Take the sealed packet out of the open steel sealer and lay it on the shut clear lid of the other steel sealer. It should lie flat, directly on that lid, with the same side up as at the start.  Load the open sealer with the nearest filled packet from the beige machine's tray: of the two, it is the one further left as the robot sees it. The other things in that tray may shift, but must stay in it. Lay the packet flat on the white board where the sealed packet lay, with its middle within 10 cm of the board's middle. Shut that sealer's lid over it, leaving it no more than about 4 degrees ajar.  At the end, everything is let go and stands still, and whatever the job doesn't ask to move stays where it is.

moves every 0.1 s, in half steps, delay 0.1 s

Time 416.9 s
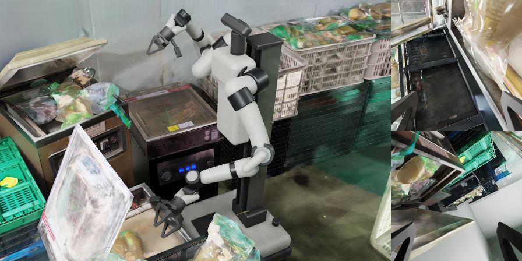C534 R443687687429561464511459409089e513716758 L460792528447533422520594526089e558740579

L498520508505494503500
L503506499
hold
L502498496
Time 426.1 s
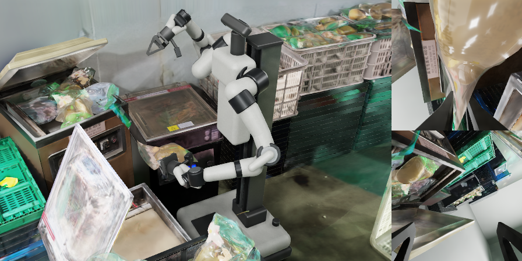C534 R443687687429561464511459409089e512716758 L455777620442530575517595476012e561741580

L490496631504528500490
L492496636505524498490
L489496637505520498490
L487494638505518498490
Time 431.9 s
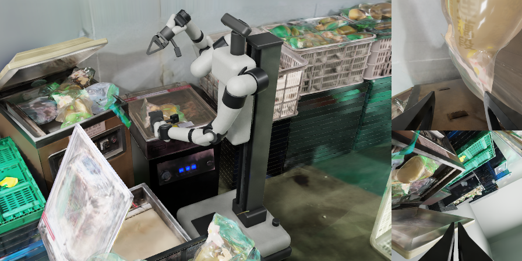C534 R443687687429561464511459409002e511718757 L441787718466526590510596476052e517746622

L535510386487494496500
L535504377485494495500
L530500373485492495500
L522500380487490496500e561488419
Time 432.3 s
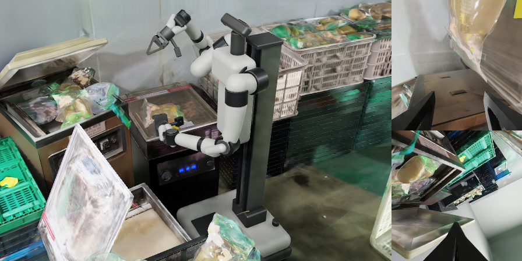C534 R443687688429561464511459410000e511718757 L447780699464528589512596475052e528748605

L519504391487490496500e554484430
L517512424489494495500
L513520446489496495500
L502524463490496497500
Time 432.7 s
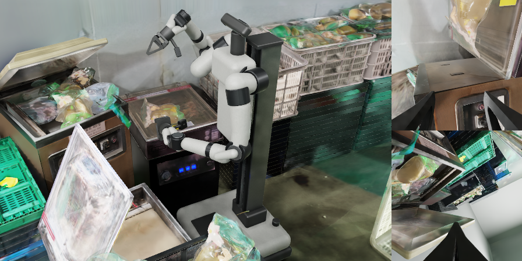C534 R443687687429561464511459410000e511718757 L451776684460530587515595473052e537746593

L500522473489498499500
L499524479490498497500
L498522481492498498500
L498524481492498498500
L498524481492498498500
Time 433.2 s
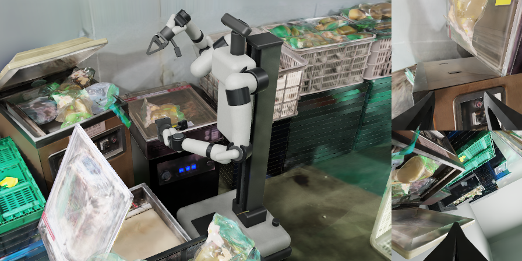C534 R443687687429561464511459410000e511718757 L451776683460531586515595473052e538745592

L496516485494498499500
L497510492
L498508495
L500506496
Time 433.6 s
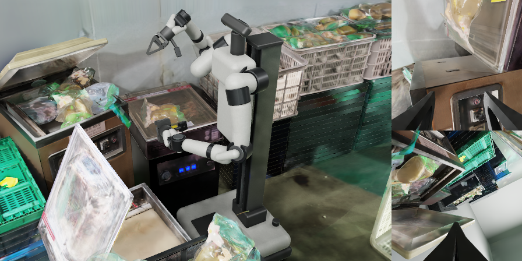C534 R443687687429561464511459410000e511718757 L450777681459532585515595471052e538745591

L499506497
hold
hold
hold
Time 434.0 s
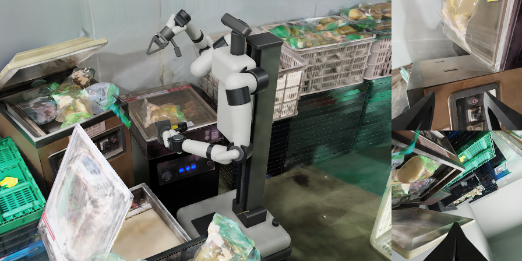C534 R443687687429561464511459410000e511718757 L450778681459533585515594470052e538745591

hold
R496500498e497498501
R488500501495504496500e494498499
R474500503490508493500e489500499
R458500509483514490500e487500500
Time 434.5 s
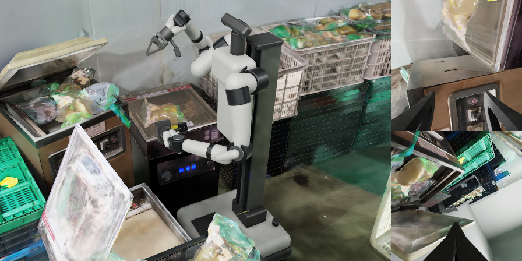C534 R441688687430562463508456411000e510718757 L450778681459533585515594470052e538745591

R446502512479516488500e483500498
R435504511474520485500e479502499
R424506514471524482500e474502499
R416512517471528482500e470500497
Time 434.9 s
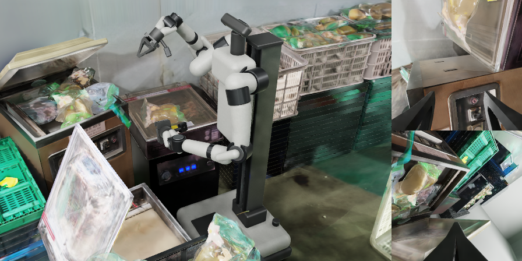C534 R430691689433564462494444417000e507718757 L450778681459533585515594470052e538745591

R411520519469532481500e470502497
R407528517470532479500e469502496
R404536520472534480500e467500495
R405544523474538481500e468500493
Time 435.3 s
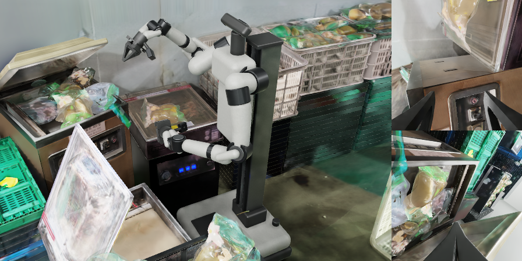C534 R410699692436567463464431437000e500719756 L450778681459533585515594470052e538745591

R409554523476538482500e468502493
R413562525480540481500e469500492
R419566525484540483500e469500492
R429568523487540485500e469498490
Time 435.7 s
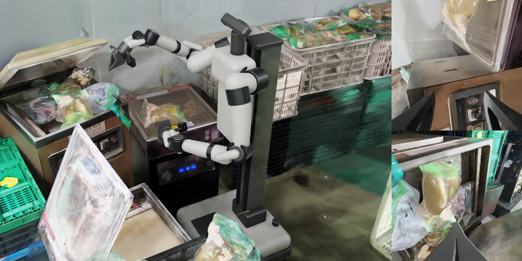C534 R395712695438572469442431457000e495720754 L450778681459533585515594470052e538745591

R437570525488540488500e471498491
R447570523492538489500e474498490
R457568526497536492500e476498491
R466562524499534493500e478496491
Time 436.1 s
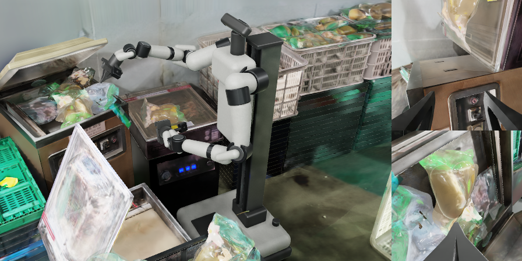C534 R384729699439577479426436479000e489720752 L450778681459534585515594470052e538745591

R473556525502532496500e479496492
R478550523504528497500e482496491
R485542522504524500500e486496493
R488530521504520502500e489496495
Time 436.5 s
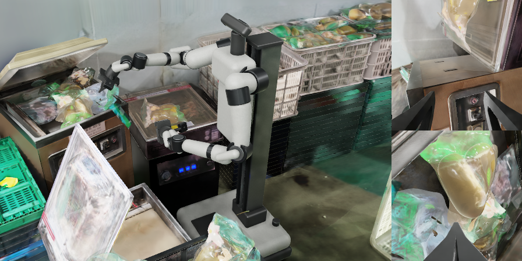C534 R381743701440580492420440493000e485720751 L450778681459534585515594470052e538745591

R491524518504516502500e491496496
R493516519504514502500e493496497
R494506517504510502500e495496497
R494498513502506501500e496496498
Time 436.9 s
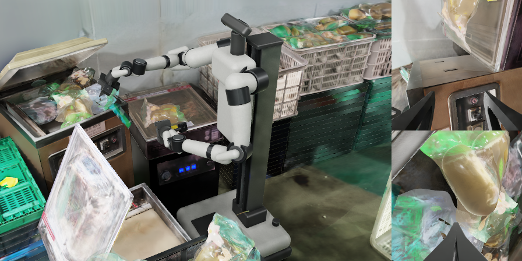C534 R380748703440580498420440499000e484720750 L450778681459534585515594470052e538745591

R493496510
R495498511
R497500512
R497500512
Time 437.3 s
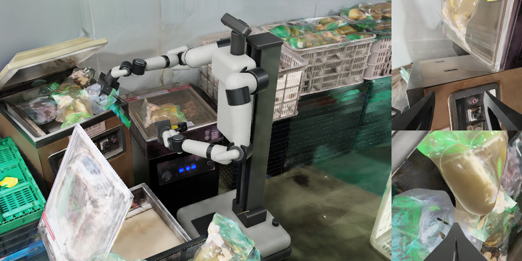C534 R380748703440580499420440500000e484720750 L450778681459534585515594470052e538745591

R498500508
R497500505
R498500504
hold
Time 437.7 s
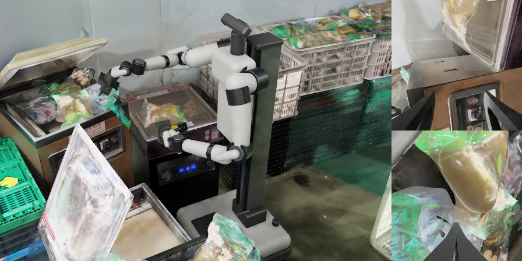C534 R379748704440580500420440501000e483720750 L450778681459534585515594470052e538745591

hold
hold
R496504503 L499496488500498500500
R492510507501500498500 L497494479498494499500
R480524515502498492500 L489488448499486497500
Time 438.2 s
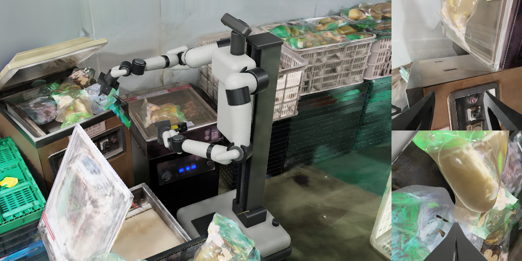C534 R379749706441580501420441502000e483719749 L450779678458535584516594469052e540744590

R472534516500496487500 L484480428499482497500
R469534514499496488500 L481480402497476496500
R471536506497496492500 L482480394495474496500
R478538491496494494500 L480476388495472496500
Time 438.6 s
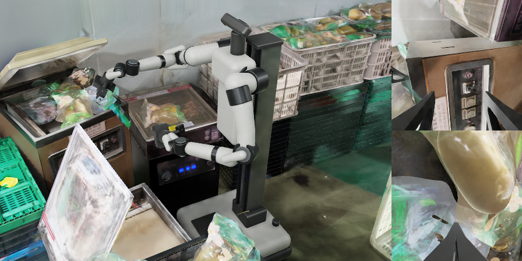C534 R374756710447585502415447499000e480718748 L446775664447536577521593471052e544741584

R482536482497494496500 L482478389495472496500
R476522471498492504500 L482478389497472496500
R466510468497492510500 L482478389497472496500
R459500465497490512500 L481476391497472496500
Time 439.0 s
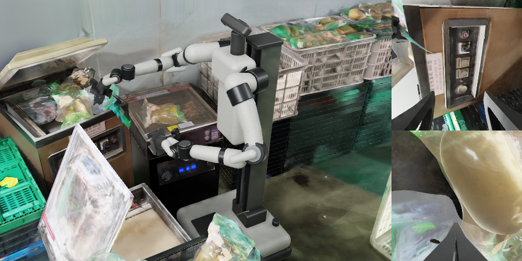C534 R369763707447585499415447497000e477720744 L440769637432538562529592475052e552734575

R456496461496488513500 L482476394497474496500
R456496459498488514500 L489474395496474494500
R456496457498490514500 L493472395497472492500
R457498455496488513500 L498466397497472492500
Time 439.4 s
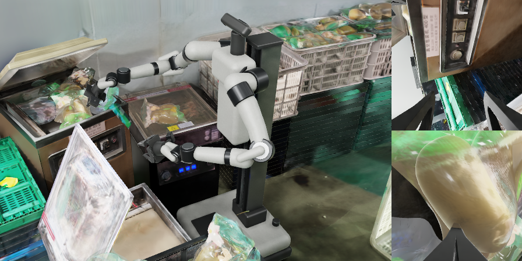C534 R361763702441580496420440492000e474722739 L437764618423541549535591479052e557728569

R458500453496488513500 L505466398497472492500
R460502454497488512500 L515460400497472492506
R461502452497488512500 L521458401498470490506
R476494466500484513514 L530458406500470487508
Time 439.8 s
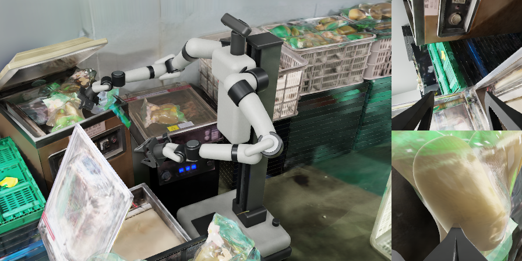C534 R351763696433574491427433488000e470723733 L438754594416545528544589488057e563713562

R491484478501482516507 L536458406498472486506
R513468511509480518514 L539454405498472486508
R528452534515478520508 L540448404499470488506
R530458552516480521520 L540442404497470488508e512358499
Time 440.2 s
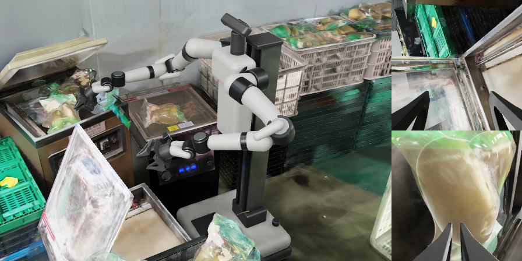C534 R352759695427567486437426477011e471722735 L445748576416553513553585498065e568696558

R529476554515482520515 L539442406497470488505
R528492556513482520524 L538436403497470488507
R524492556515482520517 L537438400498468490506
R519494552513486520524 L541442402499468488508
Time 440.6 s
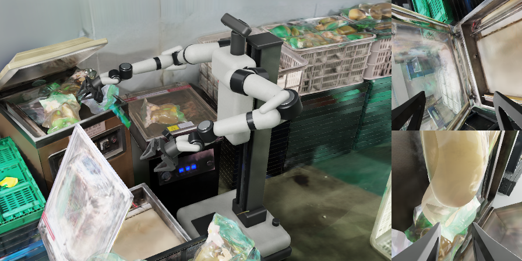C534 R355751707418555484454420462038e479717747 L452736558420560495560580510074e571672560

R519496538508486515516 L543448398499468488506
R516504523505490509509 L541444397498468486508
R512506512503492504500 L543448401501468485505
R508504502 L537452414499472488507
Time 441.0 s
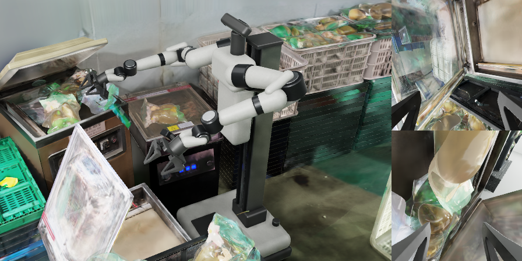C534 R358749715414547481465418454056e483716752 L460725538429567479563574523083e574659565

L533454423498474490506e514486513
L522468451501482494500e510496507
R502502496 L509476473501490498500
R504502497 L501490494
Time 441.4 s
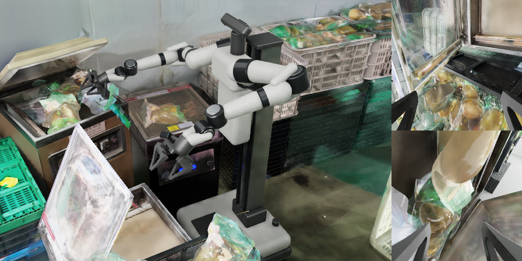C534 R358749716414547480466418453056e484715752 L466718523437571467563571533089e576655568

hold
hold
L498500504
hold
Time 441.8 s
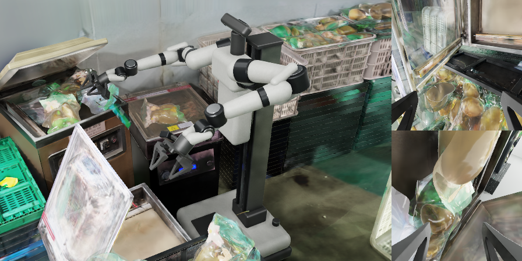C534 R358749716414547480466418453056e484715752 L466717523438571466563571533089e576655568

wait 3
R494502499
R489504499500498500500
R478510500502494501500
R465508499501492503500
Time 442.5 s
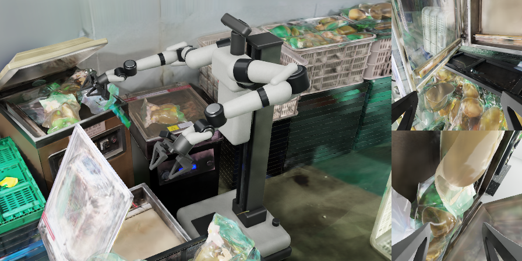C534 R357751716415548478467419452056e481715751 L466717523438571467563570533089e576655568

R454512498501490503500
R450508494500488504500
R449510491498492504500
R451514485499496502500
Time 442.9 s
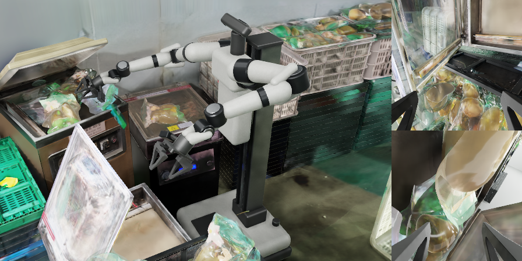C534 R348756716416547472471419450056e473715743 L466717523438571467563570533089e576655568

R453518477
R455518474
R466514475497498501490
R473510482500500500490
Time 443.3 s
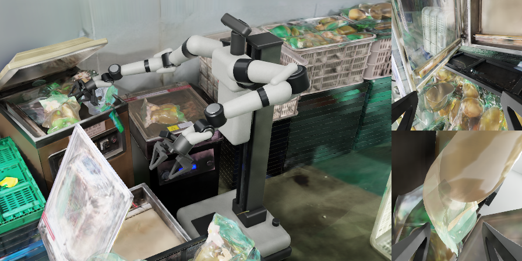C534 R341759714416546471472418450054e465715732 L466717523438571467563570533089e576655568

R485504484500498500470
R494502490500500500477
R497500492500500500465
R497502492502500501479
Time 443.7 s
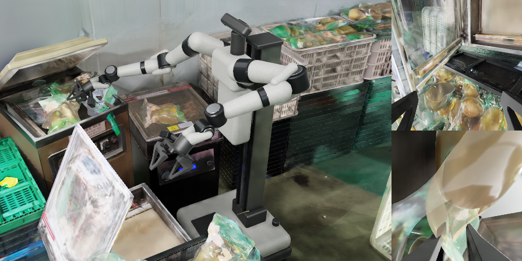C534 R339760713417547471471418450019e461713726 L466717523438571467563570533089e576655568

R497502492502498501484
R498502495500498500487
R499502497501500498488
R499500497500500500488
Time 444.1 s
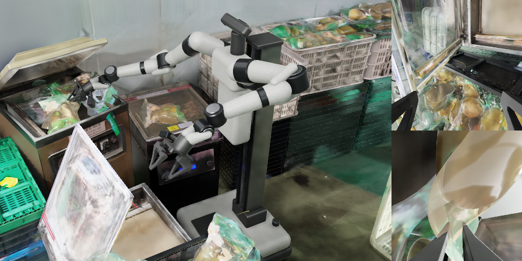C534 R338761712417547471472418450013e461713725 L466717523438571467563570533089e576655568

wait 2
R501490498
R503484499
R503456499496502503490
R503438504494502504490
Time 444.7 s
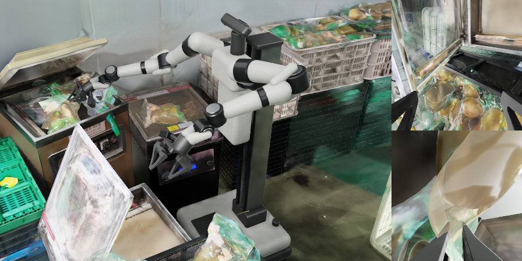C534 R339760711417548471471419450013e462714728 L466717523438571467563570533089e576655568

R507412499493502505490
R509392491489500508490
R520384476489498510490
R531394468489498508490
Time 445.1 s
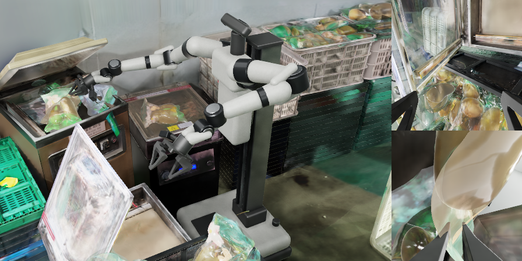C534 R343749711417548471469417453012e468713738 L466717523438571467563570533089e576655568

R539414461493494505490
R537424456491492505490
R522444477496498505490
R507456499497502505490
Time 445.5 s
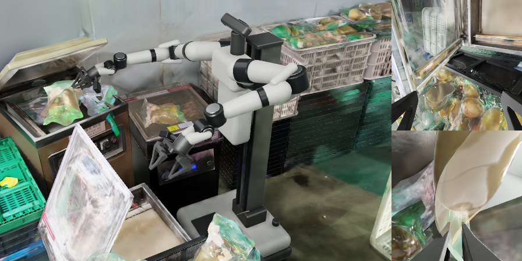C534 R350736703418545465472415456012e474710746 L466717523438571467563570533089e576655568

R500466500497502505490
R497468496497500505490
R494466499497500507490
R493464501497500507490
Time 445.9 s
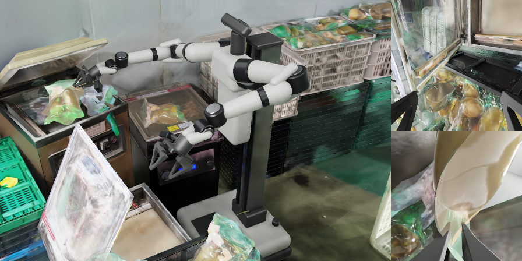C534 R352736703418546466471415456012e475710748 L466717523438571467563570533089e576655568

R493466501497500507490
R492466498497500507490
R494470499499500506490
R496480498
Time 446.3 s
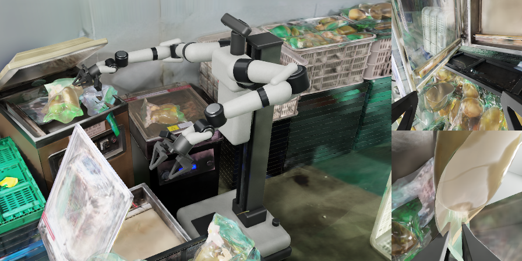C534 R351734703417544466472414457011e475709748 L466717523438571467563570533089e576655568

R496486500
R498492499
hold
hold
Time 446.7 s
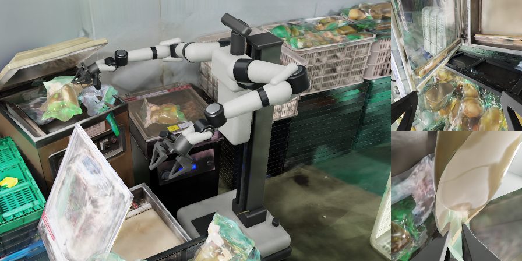C534 R351731703417543466473414457011e475709748 L466717523438571467563570533089e576655568

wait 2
R506500492498498499490
R512496484
R528490460498494504490
R543488443498492504490
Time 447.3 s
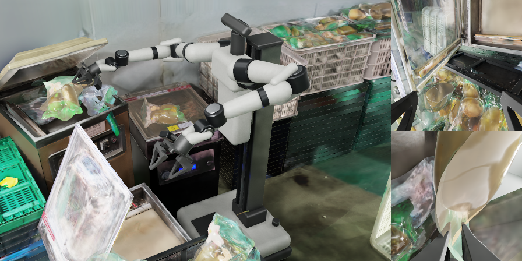C534 R352729700416541464475413458011e476709749 L466717523438571467563570533089e576655568

R558490421497488501490
R566496414497488501490
R569502407497486501490
R571506403498484499490
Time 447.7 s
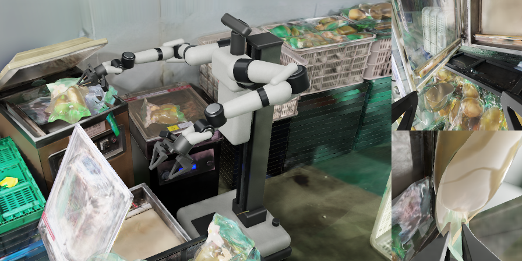C534 R363725684418537456482411459011e479711751 L466717523438571467563570533089e576655568

R569514402500482500490
R571522399500480500490
R571536403500482500490
R568532406499482502490
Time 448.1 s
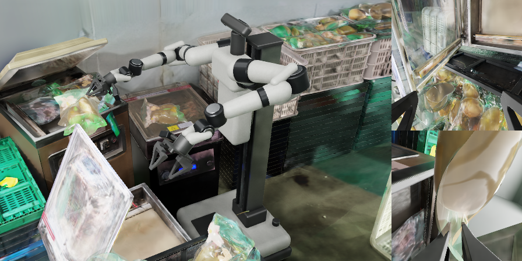C534 R378728663425537445487411457011e480714750 L466717523438571467563570533089e576655568

R564546413499484502490
R564560418499484502490
R563574420500484500490
R565578420500484500490
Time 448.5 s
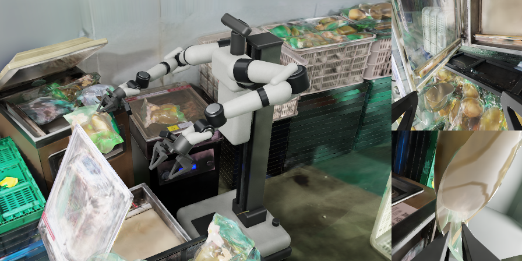C534 R391740646432538437492411455011e480721746 L466717523438571467563570533089e576655568

R560574418500486500490
R560572413498486499490
R561568405498488499490
R561562401498490499490
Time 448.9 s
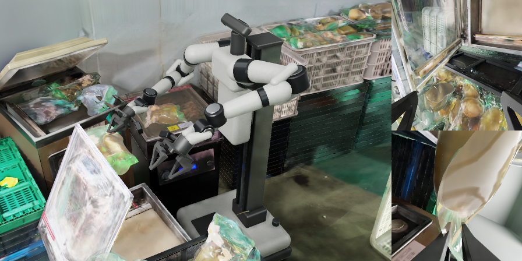C534 R403756631437539432495411454011e483732738 L466717523438571467563570533089e576655568

R560556394498490499490
R556552389498492499490
R553548386498494499490
R556544380
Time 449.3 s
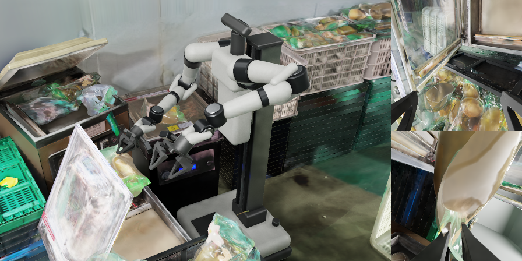C534 R414770612442540429497412453011e485742724 L466717523438571467563570533089e576655568

R556540380496496498490
R554538379496494498490
R549538386496494498490
R541540391
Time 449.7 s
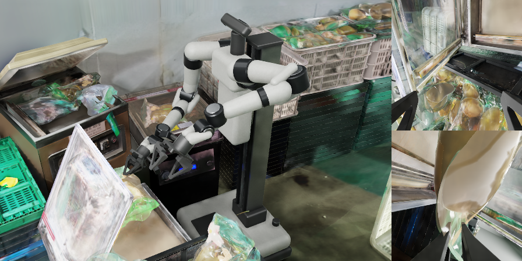C534 R422781592443541429496412453011e487749706 L466717523438571467563570533089e576655568

R536540398498496499490
R532540402499496497490
R528536409
R524532418496498498490
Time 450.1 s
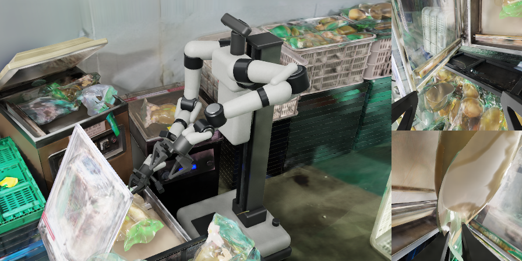C534 R427794576445543429494413451011e489750688 L466717523438571467563570533089e576655568

R516526443
R512520461
R513510473498496504490
R512504479
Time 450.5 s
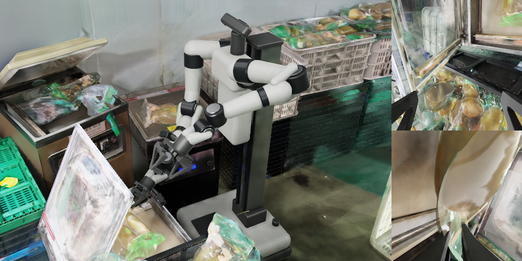C534 R428803569445544429492413452011e489747676 L466717523438571467563570533089e576655568

R513490477496494503490
R512484479496494503490
R515482478496494503490
R514484480
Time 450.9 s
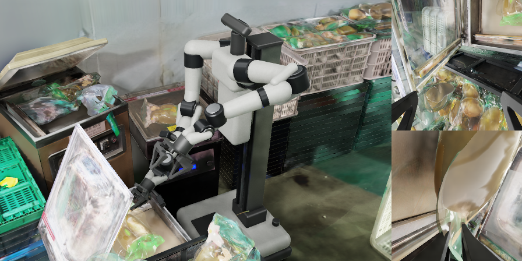C534 R427804569444544430492413452011e489747674 L466717523438571467563570533089e576655568

R517486479
R516486481
R512488484
R511492487
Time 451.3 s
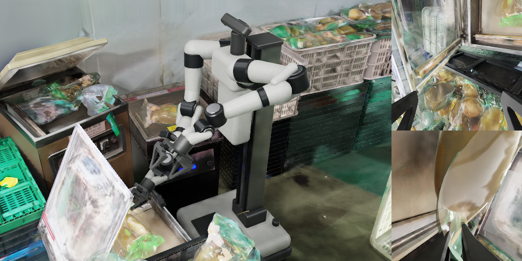C534 R428803568444543429493412453011e489747674 L466717523438571467563570533089e576655568

R506494492
R504498495
hold
hold
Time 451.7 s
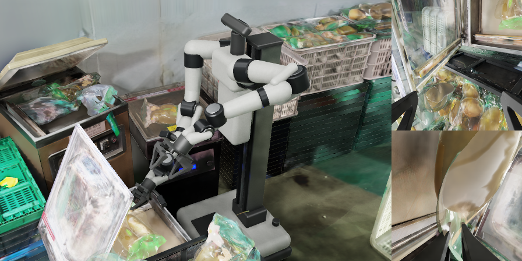C534 R429802567445542428494412453011e489746673 L466717523438571467563570533089e576655568

R502504501
R502508501
R501518503503500499490
R498526504
R494522504503502499514
R492514503
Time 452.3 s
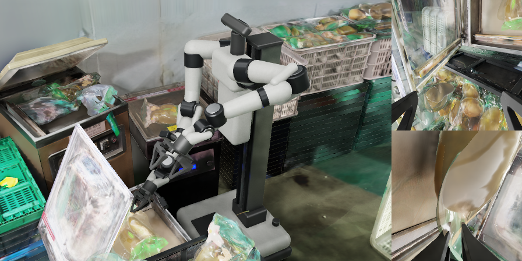C534 R430806567446543428494412452011e489746671 L466717523438571467563570533089e576655568

R496504500500502500517
R497518510505502498508
R503524517505502498523
R504524520505502498520
